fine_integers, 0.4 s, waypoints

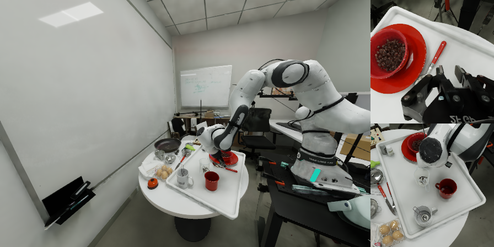R 442 59 91, -40 -40 -82, -49 85 -18, 31. Camera 356 768 585, 48 -84 -26, -87 -49 -3
44214,5851,9068,5967,-25230,4265,3140

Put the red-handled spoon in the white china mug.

39241,22,4144,604,-27591,84,3138
